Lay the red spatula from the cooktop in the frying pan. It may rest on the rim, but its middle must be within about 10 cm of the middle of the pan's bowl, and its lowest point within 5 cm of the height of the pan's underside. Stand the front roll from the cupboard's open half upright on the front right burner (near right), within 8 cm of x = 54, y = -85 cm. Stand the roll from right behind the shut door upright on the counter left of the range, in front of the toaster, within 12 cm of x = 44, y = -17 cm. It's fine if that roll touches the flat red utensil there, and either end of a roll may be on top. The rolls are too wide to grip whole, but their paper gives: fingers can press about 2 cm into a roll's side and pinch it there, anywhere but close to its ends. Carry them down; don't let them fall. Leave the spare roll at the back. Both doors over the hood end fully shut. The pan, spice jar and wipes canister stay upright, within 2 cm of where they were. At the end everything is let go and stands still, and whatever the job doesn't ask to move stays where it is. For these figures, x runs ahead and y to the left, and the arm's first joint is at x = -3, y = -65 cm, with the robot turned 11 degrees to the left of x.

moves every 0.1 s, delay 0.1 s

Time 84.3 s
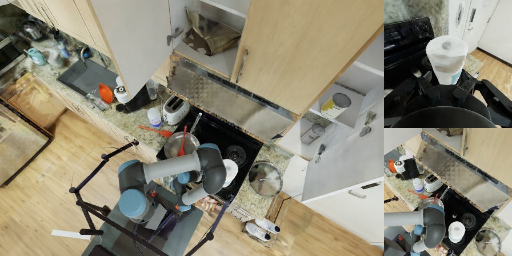C563 R542877352575562524530500405085

hold
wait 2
R501497501
R506490503500500499500
R514478507
R523463512500499497500
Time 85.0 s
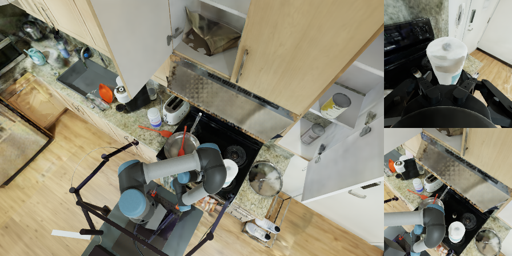C563 R543875352575562524530500405085

R531447518500499497500
R536430522501499496500
R539414526501499495500
R539399529501499495500
R536386530502499494500
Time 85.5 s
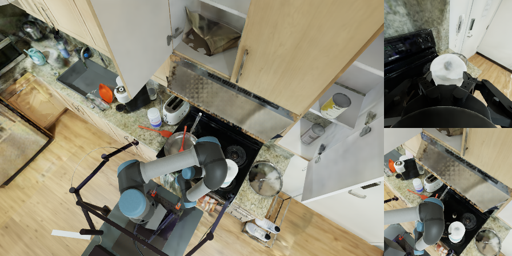C563 R552858357577559525531499405085

R530374530502499494500
R520401523502499495500
R512395522502499495500
R504390520502499495500
R496378520502499494500
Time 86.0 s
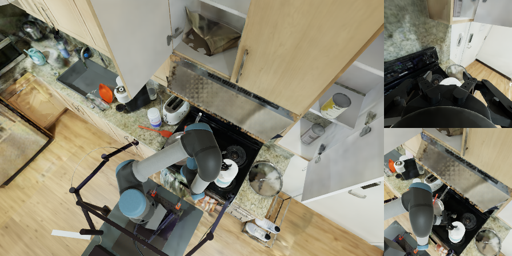C563 R561825364580553526532498405085

R488369518502499494500
R487398513502499495500
R479399509502499495500
R472401506502499495500
R465398503502499495500
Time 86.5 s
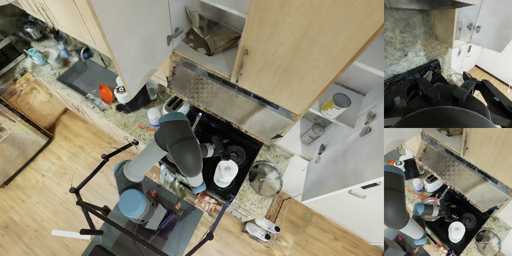C563 R559790369583548528533498406085

R458398500503499495500
R454404497503499495500
R453414495503499495500
R455427493503499496500
R460441493502499496500
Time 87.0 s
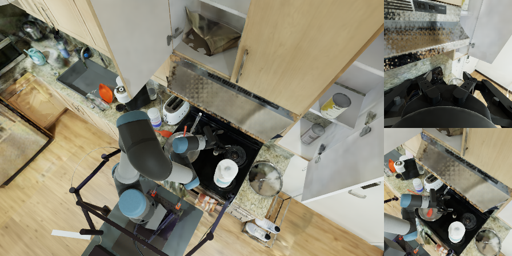C563 R547761369586542530534498406085

R466455493502499497500
R475469495
R483481497
R490490498
R495495499
